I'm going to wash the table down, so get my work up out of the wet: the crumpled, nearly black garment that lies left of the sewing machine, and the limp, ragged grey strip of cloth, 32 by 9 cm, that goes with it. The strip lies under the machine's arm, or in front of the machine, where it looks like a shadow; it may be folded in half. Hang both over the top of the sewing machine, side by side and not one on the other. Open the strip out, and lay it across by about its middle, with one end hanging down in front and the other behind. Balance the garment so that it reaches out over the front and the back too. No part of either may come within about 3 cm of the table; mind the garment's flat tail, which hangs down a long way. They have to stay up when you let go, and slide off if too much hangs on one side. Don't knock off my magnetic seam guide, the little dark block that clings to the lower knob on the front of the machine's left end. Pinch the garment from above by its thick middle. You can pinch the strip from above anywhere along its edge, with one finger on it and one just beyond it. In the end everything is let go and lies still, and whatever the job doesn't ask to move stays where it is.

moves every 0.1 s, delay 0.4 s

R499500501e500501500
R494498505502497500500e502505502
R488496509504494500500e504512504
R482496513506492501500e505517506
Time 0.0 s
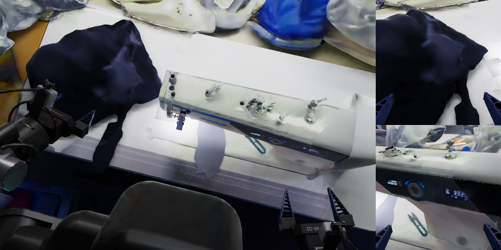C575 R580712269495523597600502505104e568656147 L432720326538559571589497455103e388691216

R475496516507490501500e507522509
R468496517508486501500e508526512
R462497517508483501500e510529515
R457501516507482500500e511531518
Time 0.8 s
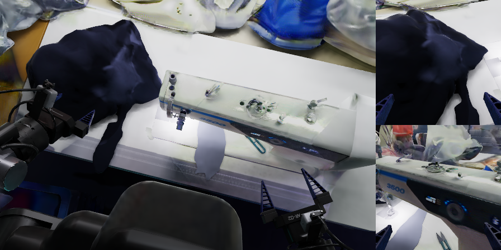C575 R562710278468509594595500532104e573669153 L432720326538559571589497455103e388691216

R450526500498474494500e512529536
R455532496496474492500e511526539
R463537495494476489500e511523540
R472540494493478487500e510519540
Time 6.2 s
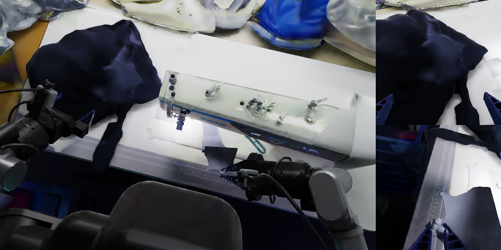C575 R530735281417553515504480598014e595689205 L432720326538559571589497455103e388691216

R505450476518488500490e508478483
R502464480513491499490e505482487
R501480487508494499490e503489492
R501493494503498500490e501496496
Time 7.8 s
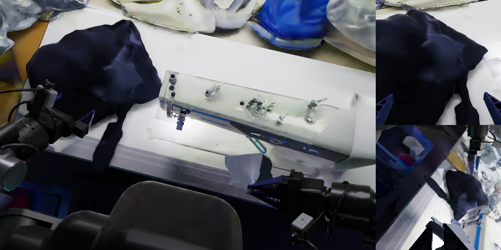C575 R539692266409539513482434573014e603673189 L432720326538559571589497455103e388691216

hold
hold
hold
hold
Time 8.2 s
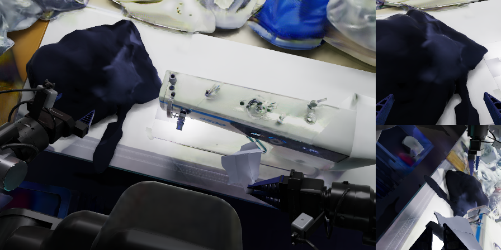C575 R539692266409539513482434573014e603673189 L432720326538559571589497455103e388691216

hold
hold
hold
hold
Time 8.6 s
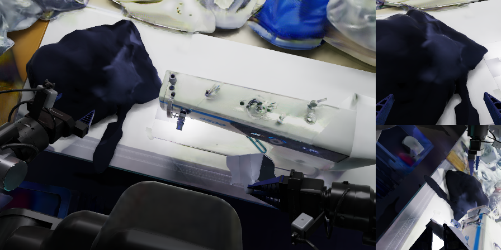C575 R539692266409539513482434573014e603673189 L432720326538559571589497455103e388691216

hold
hold
hold
hold
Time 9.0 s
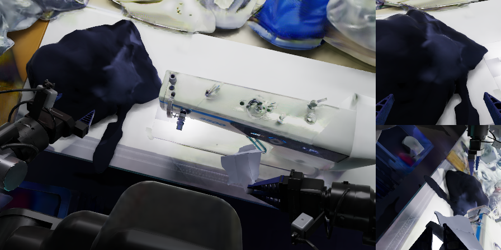C575 R539692266409539513482434573014e603673189 L432720326538559571589497455103e388691216

hold
hold
hold
hold
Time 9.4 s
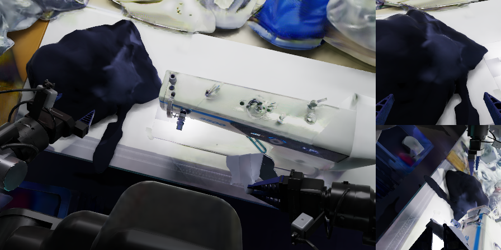C575 R539692266409539513482434573014e603673189 L432720326538559571589497455103e388691216

hold
hold
hold
hold
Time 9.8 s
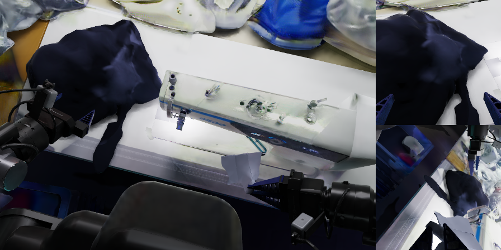C575 R539692266409539513482434573014e603673189 L432720326538559571589497455103e388691216

hold
hold
hold
hold
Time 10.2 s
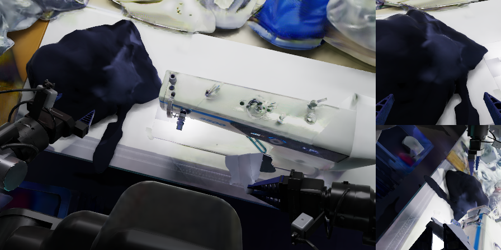C575 R539692266409539513482434573013e603672189 L432720326538559571589497455103e388691216

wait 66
R501499500e501499500
R501497499500499501490e502495500
R502493497499499502490e504490499
R504489497498499503490e505486498
R505485498499499505490e507482498
R506482499499500506490e508477498
R507480501498501506490e508473499
R509476504498501506490e508470501
R510472507499502507490e508468503
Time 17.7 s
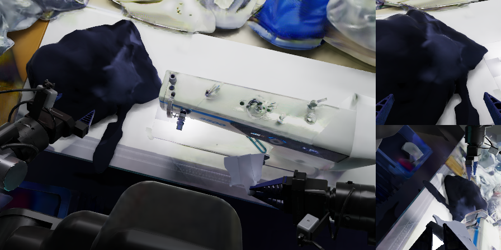C575 R539688265407535510484434573013e605668189 L432720326538559571589497455103e388691216

R510470512499503508490e507465505
R510469517499504508490e506463508
R511469522500506507490e504463511
R512469527500507507490e503463513
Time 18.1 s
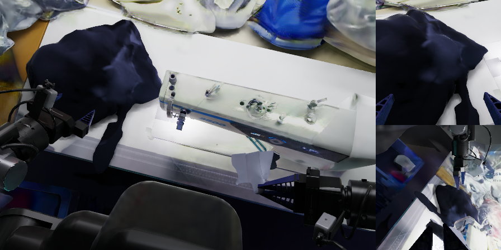C575 R542678265404525510491434574013e608656190 L432720326538559571589497455103e388691216

R512468532500508507490e501463518
R512470537501509506490e499463521
R511473541502509505490e498465525
R511476545502510504490e496468528
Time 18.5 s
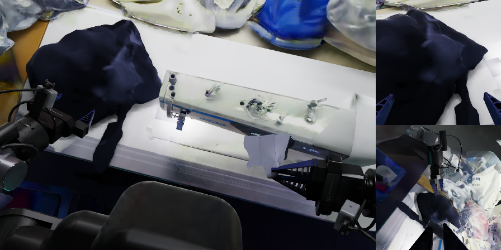C575 R546663273402513517504433574013e611641194 L432720326538559571589497455103e388691216

R511479547501510504490e494471529
R509481548502510503490e492474531
R508485549502511502490e491477531
R508488548502510501490e490481530
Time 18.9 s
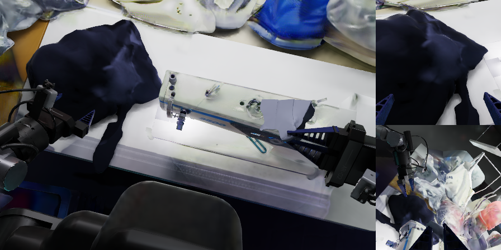C575 R551650289405502530520432571013e610627203 L432720326538559571589497455103e388691216

R506491546502509501490e489485531
R504494544503509500490e489487529
R503497540502509500490e489490527
R503499536501508500490e489493525
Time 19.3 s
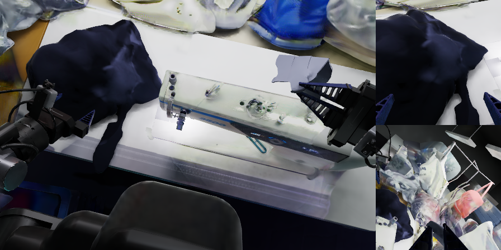C575 R554641310410496544534431564013e607616215 L432720326538559571589497455103e388691216

R502502531501506499490e490495523
R501502527501505499490e491497520
R500501522501505500490e493498515
R500501515501503500490e495499511
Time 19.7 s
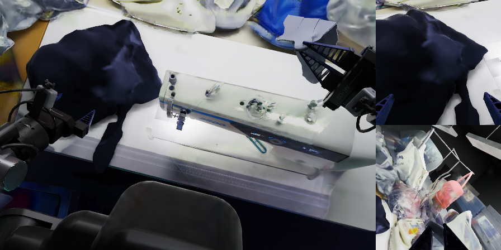C575 R556638327417493555543429556013e602611227 L432720326538559571589497455103e388691216

R499502508e497500507
R500500503e499500503
hold
hold
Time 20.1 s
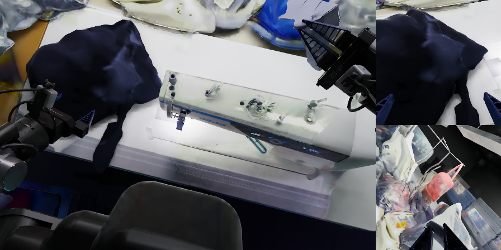C575 R556638337421493561547428552013e599610234 L432720326538559571589497455103e388691216

hold
hold
hold
hold
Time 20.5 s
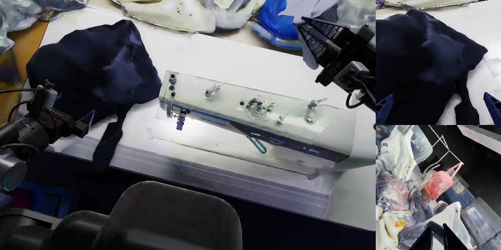C575 R556639339422493562547428551013e598610236 L432720326538559571589497455103e388691216

hold
hold
hold
hold
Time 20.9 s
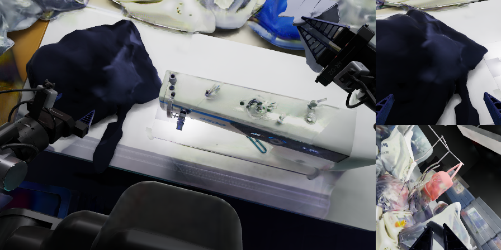C575 R556639339422493562547428551013e598610236 L432720326538559571589497455103e388691216

hold
hold
hold
hold
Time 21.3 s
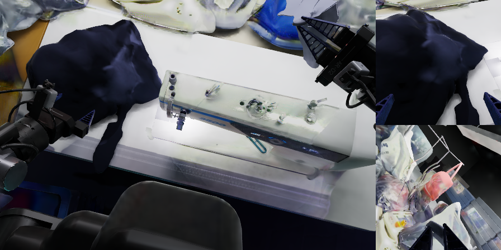C575 R556639339422493562547428551013e598610236 L432720326538559571589497455103e388691216

hold
hold
hold
hold
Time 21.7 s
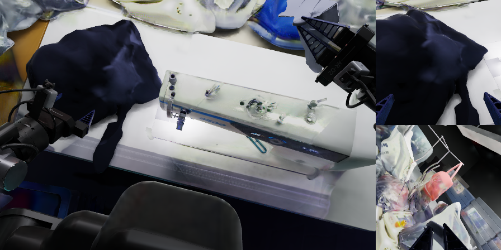C575 R556639339422493562547428551013e598610236 L432720326538559571589497455103e388691216

hold
hold
hold
hold
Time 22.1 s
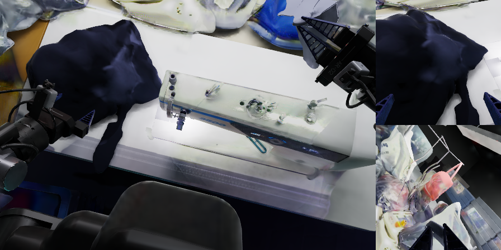C575 R556639339422493562547428551013e598610236 L432720326538559571589497455103e388691216

hold
hold
hold
hold
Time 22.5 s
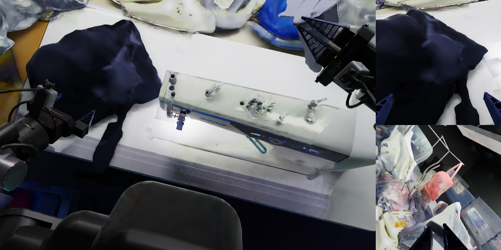C575 R556639339422493562547428551013e598610236 L432720326538559571589497455103e388691216

hold
hold
hold
hold
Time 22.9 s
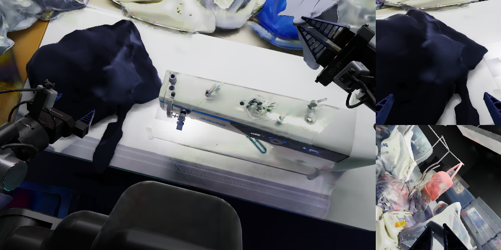C575 R556639339422493562547428551013e598610236 L432720326538559571589497455103e388691216

hold
hold
hold
hold
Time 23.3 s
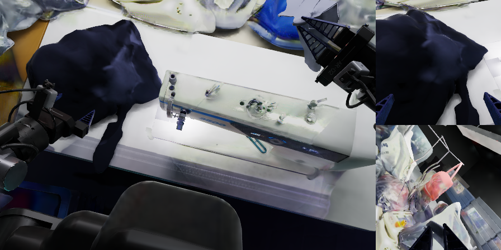C575 R556639339422493562547428551013e599610236 L432720326538559571589497455103e388691216

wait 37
R501503499e501500498
R505510495498501498490e504502494
R511520488496500496490e508505489
R517528481495500496490e511508485
R522537476494501494490e513510481
R525546470492501493490e514512476
R527551464491501492490e514515473
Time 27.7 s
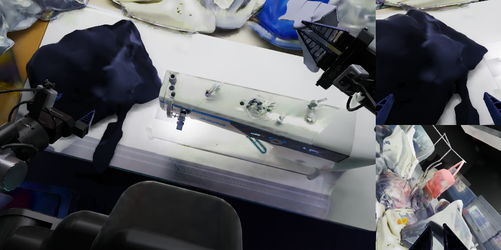C575 R558642337421496562545428553013e600611234 L432720326538559571589497455103e388691216

R528556459490501492490e513516470
R528558455489501492490e512517468
R528559452489502491490e510517466
R527556451490502491490e507516465
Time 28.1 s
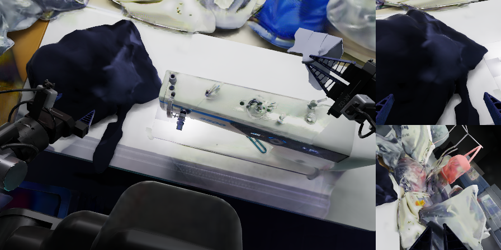C575 R566659326422510561538429560013e605615226 L432720326538559571589497455103e388691216

R524555449490501491490e505516466
R522552450490501491490e502515467
R520547452491502492490e500513468
R517542455492502493490e498513469
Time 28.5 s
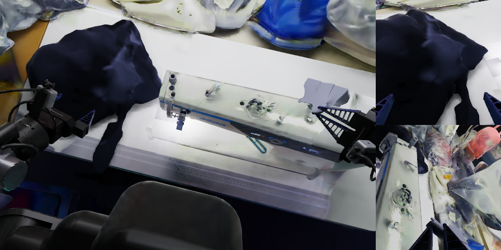C575 R578683306425530559530435570013e609622212 L432720326538559571589497455103e388691216

R513535461493502494490e497511474
R510527469495501495490e497508479
R507520477496501496490e497506485
R504512487498501497490e498503491
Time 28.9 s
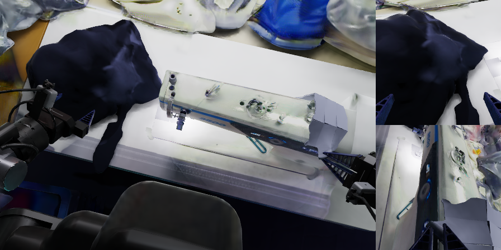C575 R587705285431548555523443579013e610628199 L432720326538559571589497455103e388691216

R501504495e499501496
hold
hold
hold
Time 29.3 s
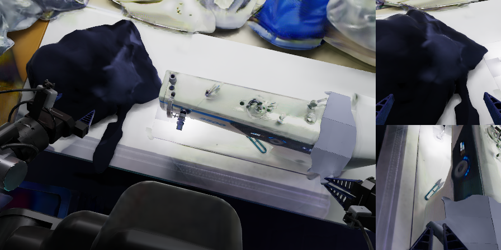C575 R591716273435556552520447583013e609631191 L432720326538559571589497455103e388691216

hold
hold
hold
hold
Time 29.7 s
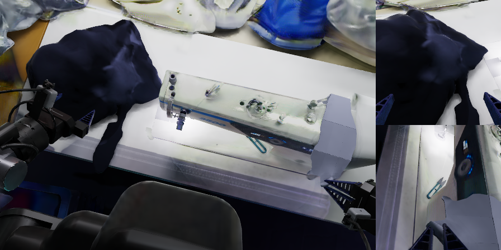C575 R591716272436557552520447583013e609631190 L432720326538559571589497455103e388691216

hold
hold
hold
hold
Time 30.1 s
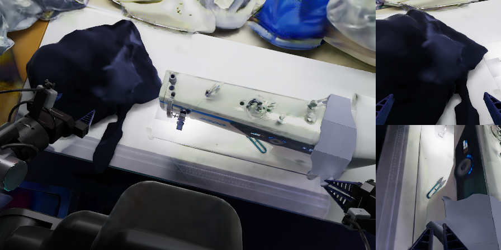C575 R591716272436557552520447582013e609631190 L432720326538559571589497455103e388691216

hold
hold
hold
hold
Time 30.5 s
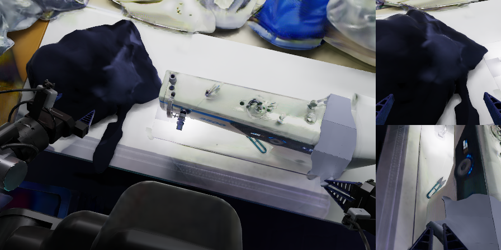C575 R591716272436557552520447582013e609631190 L432720326538559571589497455103e388691216

R500500500500500500524
R500500500500500500524
R500500500500500500518
hold
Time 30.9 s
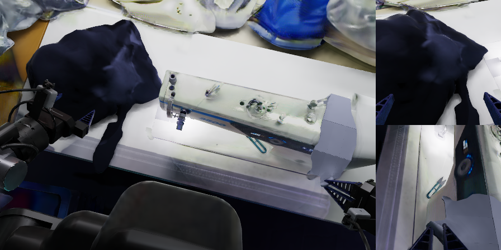C575 R591716272436557552520447582013e609631190 L432720326538559571589497455103e388691216

hold
hold
hold
R510484485
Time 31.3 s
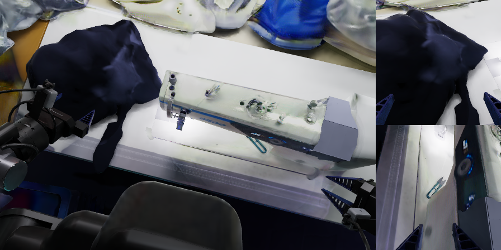C575 R591716272436557552520447582035e609631190 L432720326538559571589497455103e388691216

R519469469
R516478480
R506494496
R500500500
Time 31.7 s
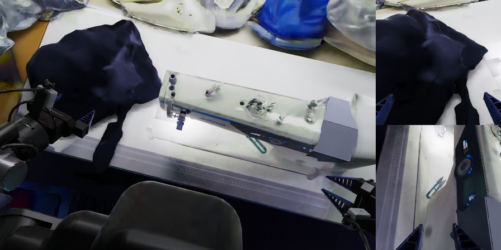C575 R592715271436557551519447583035e608631189 L432720326538559571589497455103e388691216

R499500499
hold
hold
hold
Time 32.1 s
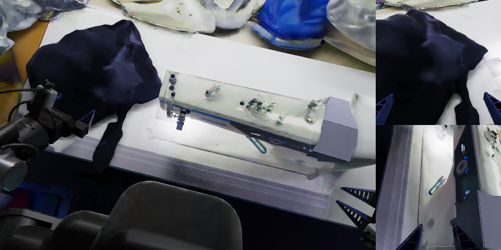C575 R596709265436557552520447582035e605631181 L432720326538559571589497455103e388692217

hold
L499503503e500501504
L498511509497500501500e499504515
L497520518493501502500e498508531
L496526527491502503500e498509544
L494528533490502504500e499506552
L492527536488501506500e501502558
L489523537488501508500e503498560
L488515536489500508500e505493558
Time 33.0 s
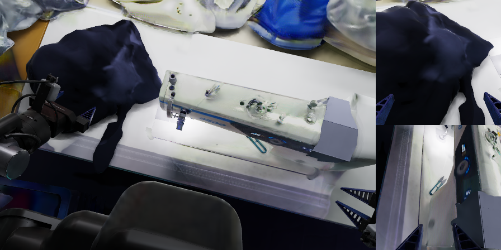C575 R596709265436557552520447582035e605631181 L430726331537564567589496455103e388693225

L486509532490499508500e506489552
L486503527491499507500e506487544
L488500519493499505500e505488533
L493498512496499503500e503492519
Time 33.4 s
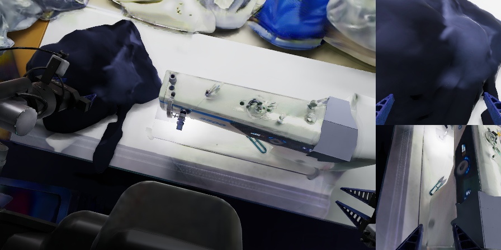C575 R596709265436557552520447582035e605631181 L427736345531578554589497454103e389694247

L497500504e501496508
hold
hold
hold
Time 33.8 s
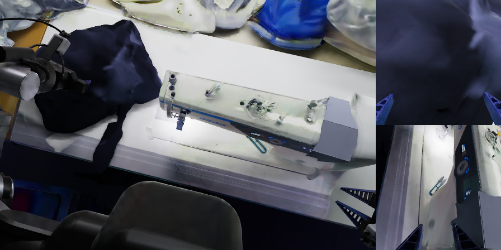C575 R596709265436557552520447582035e605631181 L422738355524586545589499455103e391689263

hold
L500504500500500500480
L500507500500500500480
L500509499500500500468
L500509499500500500478
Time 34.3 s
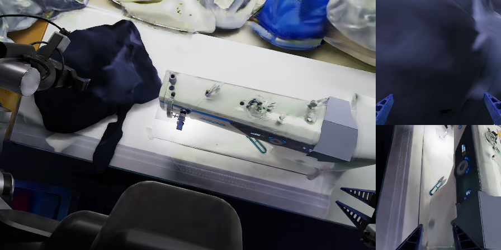C575 R596709265436557552520447582035e605631181 L421737356523586545589500455103e391688265

L500509500500500500468
L501509500500500500478
L501511500500500500486
L500511500
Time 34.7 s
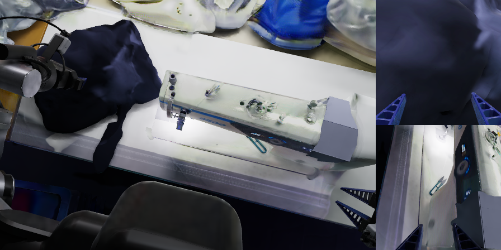C575 R596709265436557552520447582035e605631181 L421740356523586545590500455070e391689264

L501511498
L501509497
L501509496498500500487
L501510495498500500487
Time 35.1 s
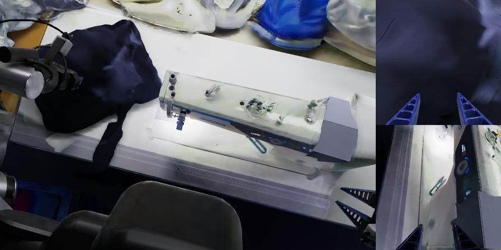C575 R596709265436557552520447582035e605631181 L421743356522586546590500456043e392690264

L503511495498500500480
L504512494498501499484
L502513494498501500484
L500512494498500500491
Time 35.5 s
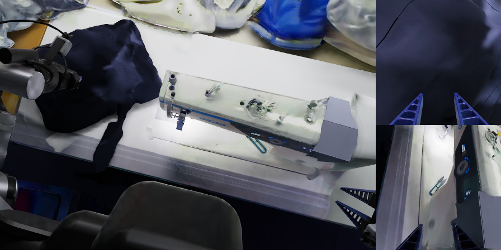C575 R596709265436557552520447582035e605631181 L420744357522586547590501456035e392691264

L499510494498499500483
L498508494498499501486
L497508495497500501491
L498507495498500501491
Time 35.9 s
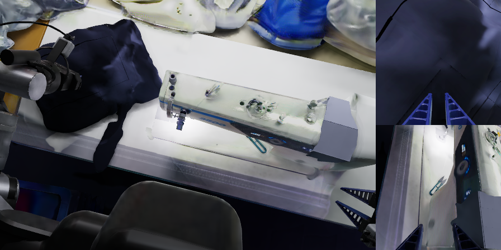C575 R596709265436557552520447582035e605631181 L422746357523585547589500455016e393691263

L498507495498500501491
L498507495
L498506495
L498506495
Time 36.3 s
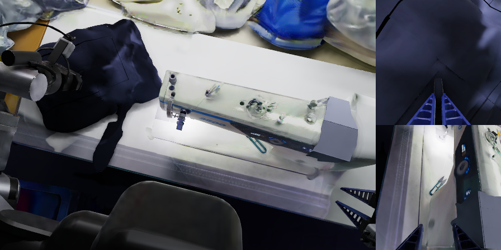C575 R596709265436557552520447582035e605631181 L422746357523585547589500455010e393692263

L498507495
L498507495
L498506495
L498506495
L498506495
L498507495
L498507495
L498506495
L498506495
L498506495
L498494495
L498482495
L499463498
L501449501
L500443502
L501441504
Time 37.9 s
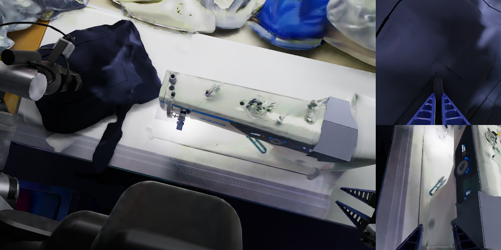C575 R596709265436557552520447582035e605631181 L421746356523586545589500455010e393691263

L501440503502503500491
L501440502502506499491
L501440502502510500491e486460514
L500441501502513500491e486454513
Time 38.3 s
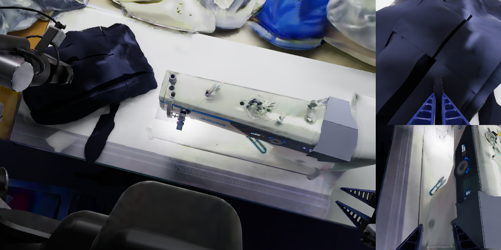C575 R596709265436557552520447582035e605631181 L421726355522587543590499456010e389683268

L499442500502514500491
L500443499501513500491
L501440500502513499491e498453512
L502441499501514499491e499450510
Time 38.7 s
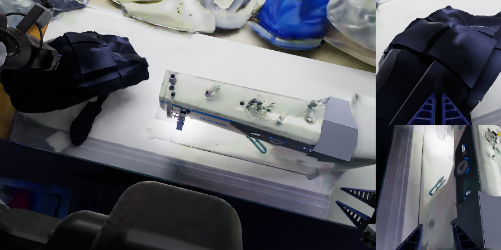C575 R596709265436557552520447582035e605631181 L421706354527587541585499448010e385672273

L503443499501513500491
L508444497501512499491
L515444496502511499491
L519445495501510499491e513450504
